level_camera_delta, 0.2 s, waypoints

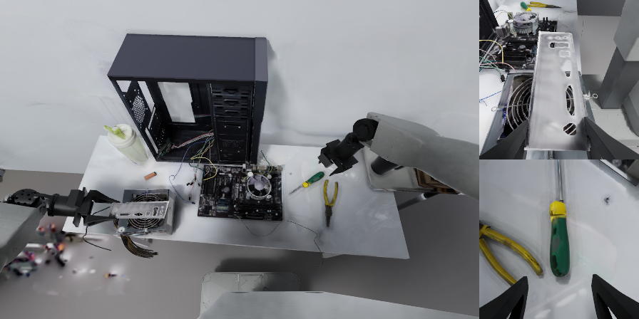R 316 772 355, -30 94 -17, -50 0 87, 56. L -376 708 182, 92 40 0, 1 -1 -100, 47. Base. Head 0 64. Camera 864, 0 89 45, 100 0 0

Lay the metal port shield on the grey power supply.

R504502503500498499496 L492509503501499500488 B500500500
